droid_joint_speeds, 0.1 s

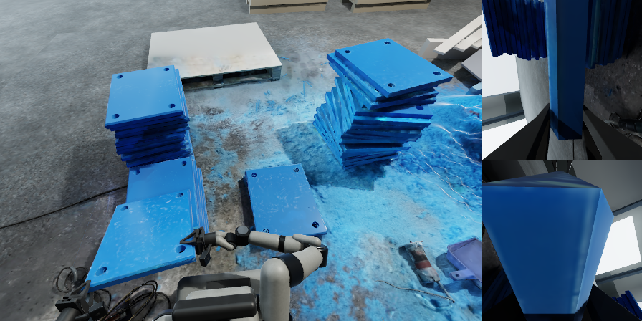R joints -35 43 -70 -124 -29 -24 -6, 261 158 404, -7 100 -3, 42 6 90, 30. L joints -106 145 -110 -103 -24 -46 -5, 134 469 445, 89 -6 -45, -45 -6 -89, 30. Camera -53 -66 1318, 62 -4 -78, -9 -100 -2

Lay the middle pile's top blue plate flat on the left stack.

[-0.08, -0.01, 0.06, 0.00, 0.17, -0.03, -0.12, 1.00, 0.12, -0.01, -0.02, -0.03, 0.10, 0.03, -0.10, 1.00]
